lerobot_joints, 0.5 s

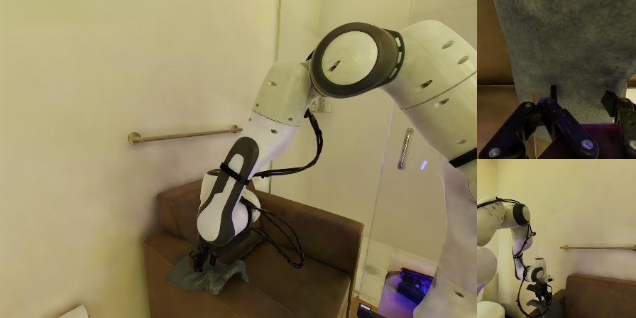R joints 24 41 -6 -119 16 170 3, 583 158 -55, 16 1 -99, -5 100 0, 57. Camera 125 533 440, 64 -74 -21, -75 -66 3
{"j1.pos": 24.2, "j2.pos": 40.9, "j3.pos": -5.8, "j4.pos": -119.5, "j5.pos": 16.0, "j6.pos": 169.7, "j7.pos": 3.2, "grip.pos": 65}

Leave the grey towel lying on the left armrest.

{"j1.pos": 24.8, "j2.pos": 40.2, "j3.pos": -6.4, "j4.pos": -120.3, "j5.pos": 16.0, "j6.pos": 169.3, "j7.pos": 3.7, "grip.pos": 65}
